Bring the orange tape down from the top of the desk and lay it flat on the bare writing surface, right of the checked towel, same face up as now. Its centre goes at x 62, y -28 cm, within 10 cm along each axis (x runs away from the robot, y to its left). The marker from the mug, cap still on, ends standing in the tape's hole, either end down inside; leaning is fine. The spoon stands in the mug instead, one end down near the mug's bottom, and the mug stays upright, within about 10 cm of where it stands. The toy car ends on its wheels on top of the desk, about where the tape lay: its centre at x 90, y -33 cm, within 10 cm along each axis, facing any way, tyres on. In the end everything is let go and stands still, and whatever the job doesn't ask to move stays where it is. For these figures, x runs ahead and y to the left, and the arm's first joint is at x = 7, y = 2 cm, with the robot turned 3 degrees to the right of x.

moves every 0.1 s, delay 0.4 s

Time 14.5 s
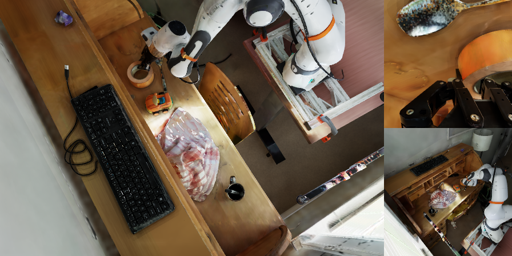C573 R437830426446584500497498400026e552704422

R501499502503497502490
R502499502503497502490
R502499502502498502490
R503499502
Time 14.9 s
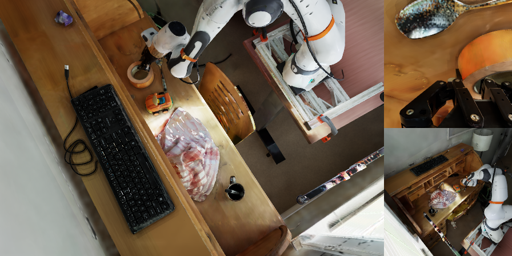C573 R437831426446584500496498400026e551705422

R503499501
R504499500
R503500500501500500523
R503500500500500499523
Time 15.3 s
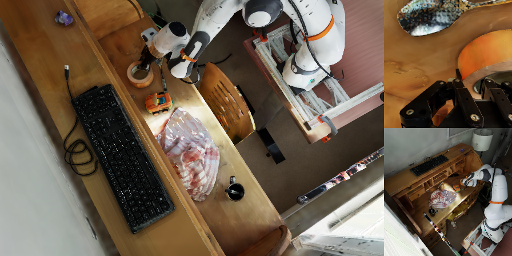C573 R437831427444583500499499400026e551705423

R503500500500500499523
R503500499500500499514
R503500499
R503500499
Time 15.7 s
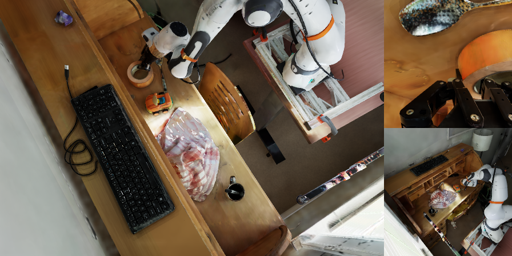C573 R437831427444583501499500400034e551705423

R503500500
R502500500
hold
hold
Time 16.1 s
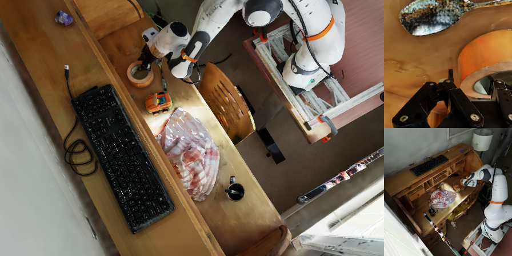C573 R437831427444583501499500400048e551705423

hold
hold
R502489500
R504477500
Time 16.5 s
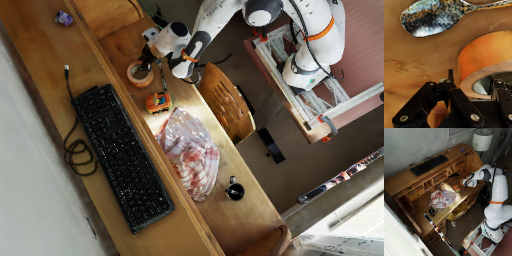C573 R437831427444583501499500400048e552705423

R505464500500499499506
R507455500500498499506
R509450500500497499505
R510450501500495499500
R516454495500493500511
R520459488500491500511
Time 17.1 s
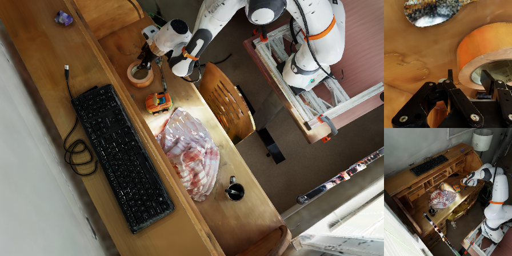C573 R437825426443582500500500400052e554701423

R526471477500490500509
R530481469500490500500
R533490464500490500509
R533496462500491501509
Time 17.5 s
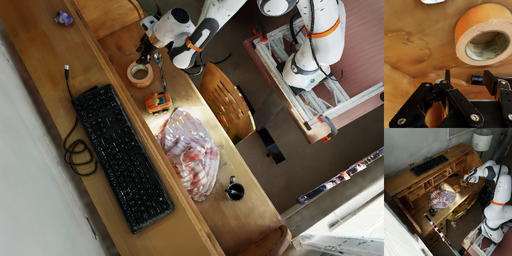C573 R439808425443582497504500400066e562690423

R531499463501492502506
R529500464501492503500
R528502464501492503508
R527502465500493503508
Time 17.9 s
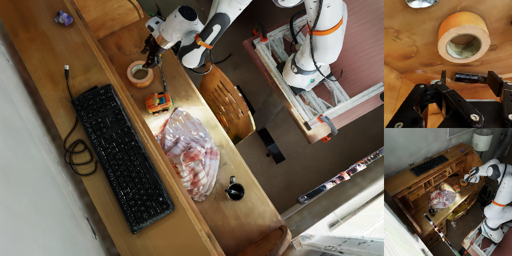C573 R448804415444582491514499401075e568684424

R526502466500493503508
R524502467500493504500
R516499477500495504500
R513499479500496503507
